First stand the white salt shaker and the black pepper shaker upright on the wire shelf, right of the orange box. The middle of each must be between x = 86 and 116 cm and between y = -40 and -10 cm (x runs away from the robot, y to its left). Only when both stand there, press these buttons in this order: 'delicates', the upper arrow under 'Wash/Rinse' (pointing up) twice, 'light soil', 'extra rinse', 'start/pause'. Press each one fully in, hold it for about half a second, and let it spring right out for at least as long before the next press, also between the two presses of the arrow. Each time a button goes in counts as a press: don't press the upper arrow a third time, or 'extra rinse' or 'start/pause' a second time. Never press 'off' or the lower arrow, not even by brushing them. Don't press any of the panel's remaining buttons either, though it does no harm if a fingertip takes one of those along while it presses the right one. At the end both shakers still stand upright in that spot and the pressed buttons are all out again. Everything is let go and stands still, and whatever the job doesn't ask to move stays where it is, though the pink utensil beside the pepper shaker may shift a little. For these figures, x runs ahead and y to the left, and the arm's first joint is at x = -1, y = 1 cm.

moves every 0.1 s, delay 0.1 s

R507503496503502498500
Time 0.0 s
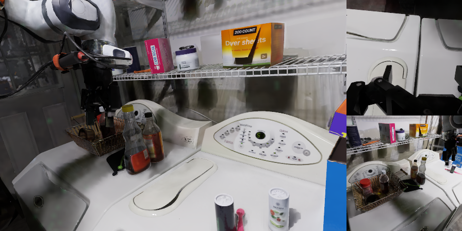C516 R445545388488595472422508562088e387450312

R514505492505504497500
R528510484510508493500
R539513476514511490500
R549516467517514485500
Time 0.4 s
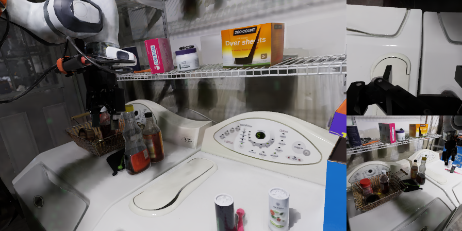C516 R453549387491597479426507567088e386449310

R553517462519516482500
R555518458519516480500
R555519457519516478500
R555520457518515477500
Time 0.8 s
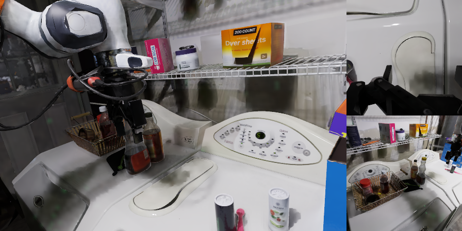C516 R472555377506600499439504579088e382450304

R555520457518515476500
R555521456516515476500
R555521456515515475500
R554522456514514475500
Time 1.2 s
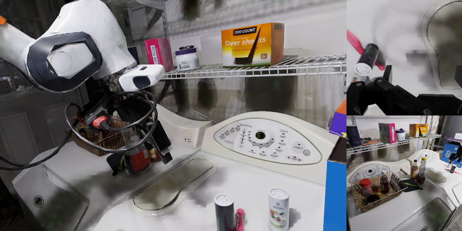C516 R491562364532594514453503588088e381450303

R555525457514514475500
R550525461512512478500
R545525467510510481500
R534521479508507486500
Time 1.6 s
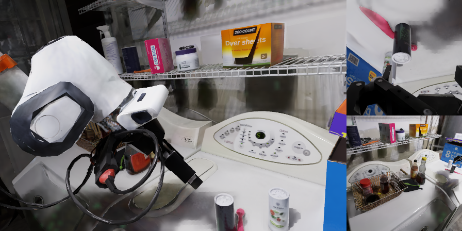C516 R506568350556580519466502594088e390450309

R528515486506505489500
R518509492503502493500
R511503497501500496500
R508499499
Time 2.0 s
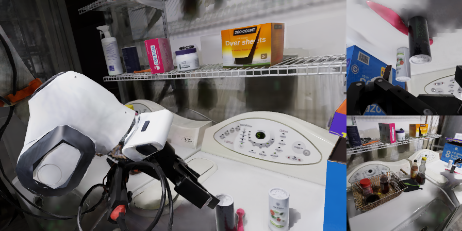C516 R511572347563575520470499595088e401451313

R507496500
R507495500
R506496500
R505497499
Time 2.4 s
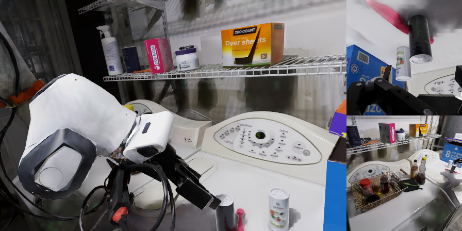C516 R512572347564574521470499595088e402451313

R503499499
R502500500
hold
hold
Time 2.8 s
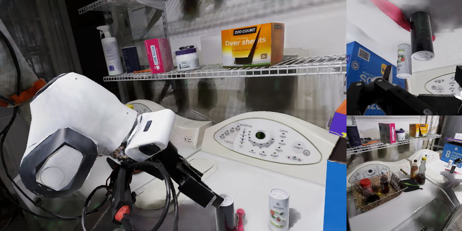C516 R513571347564574521469500595088e403451313

hold
hold
hold
R504509502
R507518504
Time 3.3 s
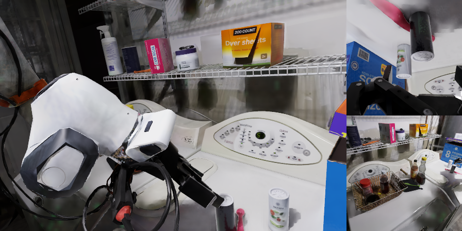C516 R513571347565574520470500595088e405452313

R512530507
R516539510
R517539512
R516536512
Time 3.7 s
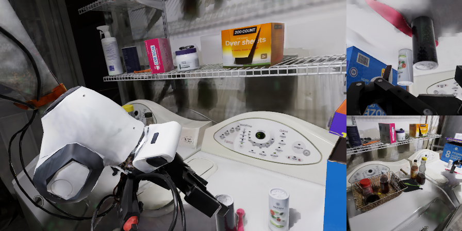C516 R516580348565574520470501595088e414455313

R512524509
R509513505
R506504502
R503499501
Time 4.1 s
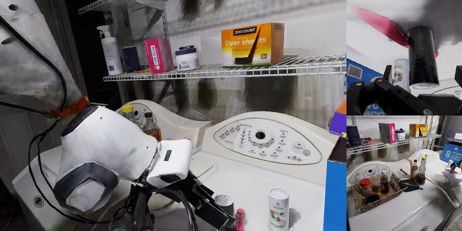C516 R518586350564574521470499595088e424459313

R502498500499499499460
R501498500499499499460
R500498500499499500460
R500499500500500500460
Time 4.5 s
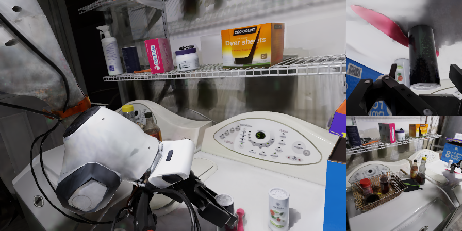C516 R519586350564574521469500595071e425459313

R500499500500500500460
R499499500500500500460
R499499500500500500460
R499499500500500500460
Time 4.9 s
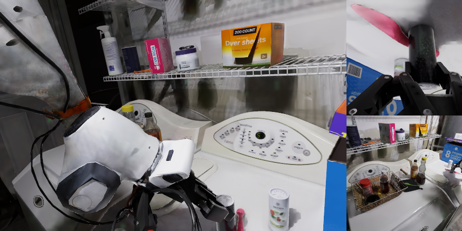C516 R519586350564574521469500595040e425459313

R499499500500500500460
R499499500500500500460
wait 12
R499489500
R499479500
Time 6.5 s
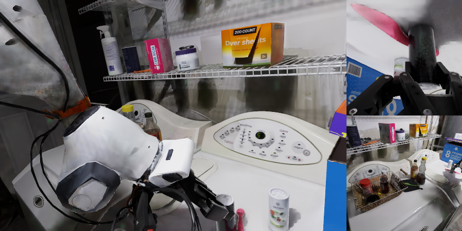C516 R519585350565573521469501595040e423458313

R500459506501499501490
R501443512501498501490
R503430525500496501490
R506424536499496501490
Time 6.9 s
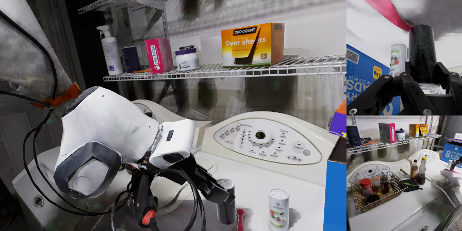C516 R520572354564573524466499594040e412454313

R512423544499496501490
R518425548
R527428548
R535432548
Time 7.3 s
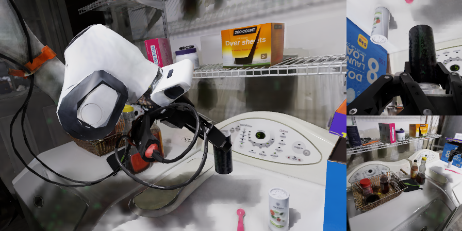C516 R523548368564573526462500593040e396450314

R542435546
R547438546
R549439548
R552441550
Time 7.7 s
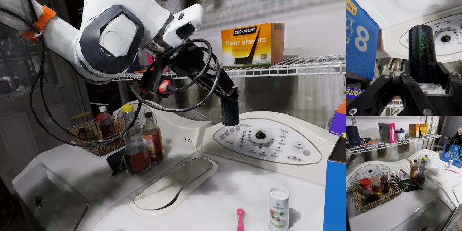C516 R532528379564572525463501593040e394450314

R554443552501498502490
R557444554501497502490
R562450556501495503490
R568455558501493503490
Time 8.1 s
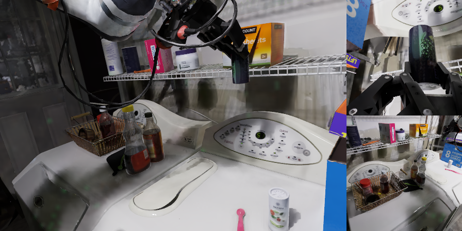C516 R544505394564572526461501592040e404452317

R576473558501492503490
R582490557500490502490
R582510550500490502490
R579522545500491502490
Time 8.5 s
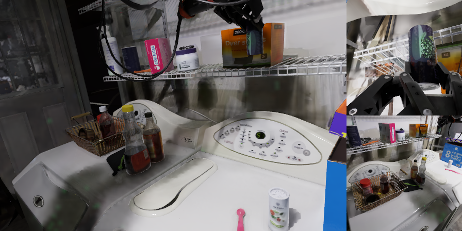C516 R559495408562573531454501589040e421459322

R566524534501494502490
R553521525501496501490
R538515515
R526509509
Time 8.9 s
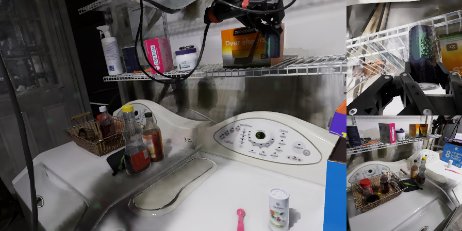C516 R572500416559573534451500587040e436469327

R518506504
R514506502
R512508501
R512510500
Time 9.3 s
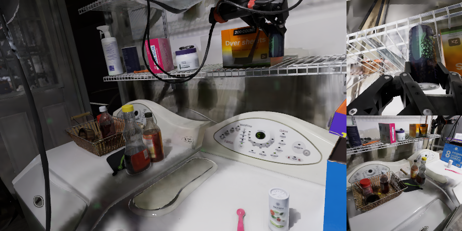C516 R574500417559573534450500587040e439472329

R512509500
R509505501
R505500501
R501497502
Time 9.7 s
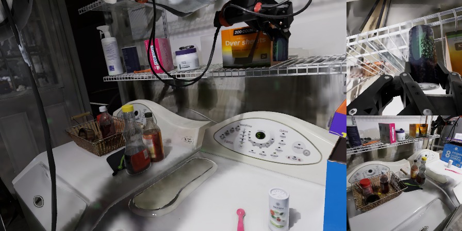C516 R577503417559573534450500587040e441474330

R499496501
R498497500
R498499499
R498501499
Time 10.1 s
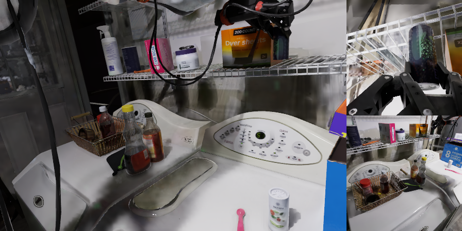C516 R577502418559573535450500586040e442475330

R498501498
R498501498
R498501498
R498501498
R498501498
R504505503
R510508508
R515510512
R519511516
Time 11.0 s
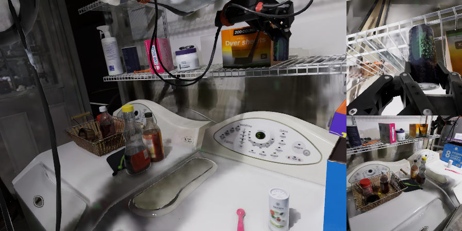C516 R578503418558574534450500586040e442476330

R518510515
R515509512
R512507508
R509505505
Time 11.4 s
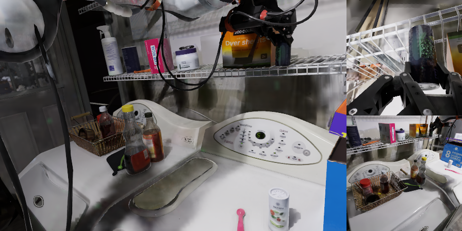C516 R581508421557574534449499586040e446480333

R507502504
R506501504
R506501504
R506501504
R506501504
R506501504
R506501504
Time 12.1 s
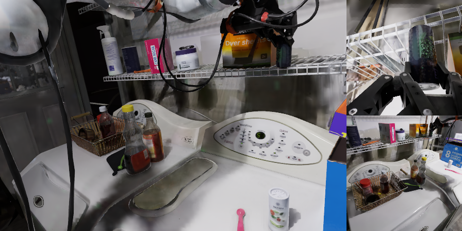C516 R581508421558574534449500586040e446482333

R505501504
R504501503
R503501501
R502501500
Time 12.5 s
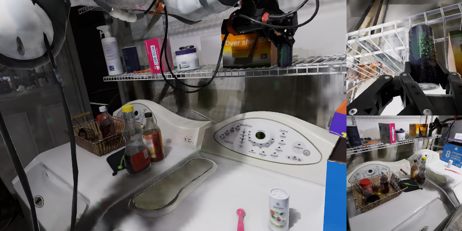C516 R582508422559573534449500586040e447483334

hold
hold
hold
hold
R499501499500500501514
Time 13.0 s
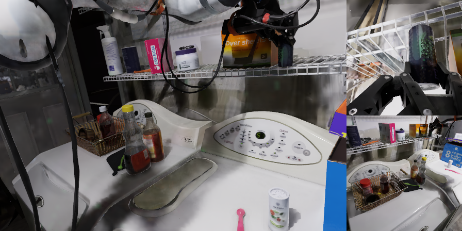C516 R583508422559573534450500586040e447483335

R499501499500500501514
R499501499500500501514
R499500499500500500508
R499497500
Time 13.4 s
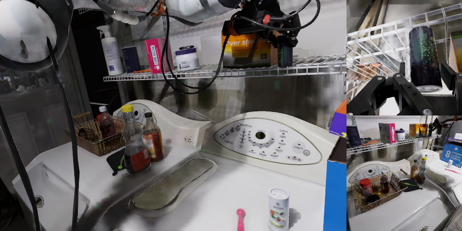C516 R583509422559574534450500586054e447484335

R498496500
R498496500
R498496500
R498496500
R498497500
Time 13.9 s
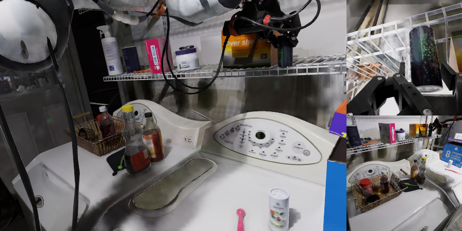C516 R583509422559573534450500586054e447483335

R498498500
R489498495
R481498490
R464503479
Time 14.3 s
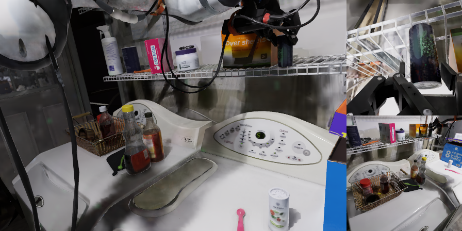C516 R582507422559573535449500586054e446482334

R449507468
R440528458500505502500
R433547452500509502500
R432566449500512502500
